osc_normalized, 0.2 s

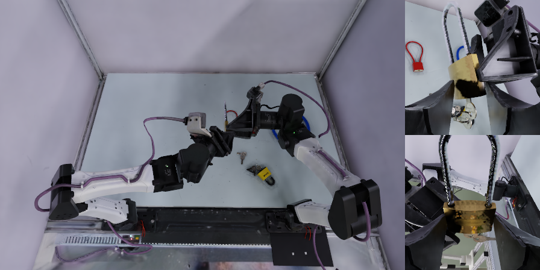R 225 -52 308, 8 100 -4, 23 -5 -97, 57. L 204 -38 316, 89 -44 -9, -32 -76 57, 36. Camera -186 26 966, 51 1 -86, 1 -100 0

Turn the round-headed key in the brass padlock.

[-0.007, 0.005, -0.004, -0.001, 0.007, 0.004, 0.63, -0.046, 0.006, -0.019, 0.000, 0.000, 0.000, 0.17]
